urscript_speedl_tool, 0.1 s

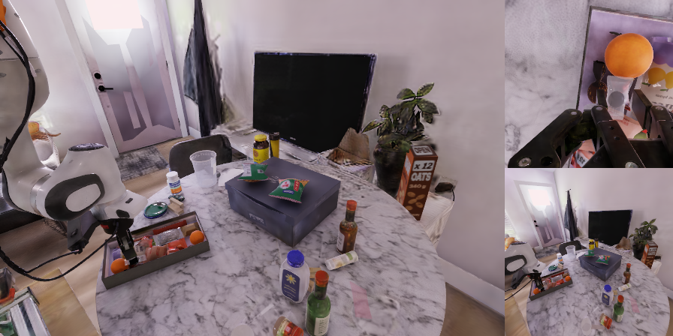R -380 537 506, 0 100 0, -55 0 84, 32. Camera 588, -3 47 88, 100 6 0

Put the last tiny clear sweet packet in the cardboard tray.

speedl(in_tool([-0.024, 0.037, -0.123, -0.01, -0.01, 0.17]), a=5)
rq_move(163)
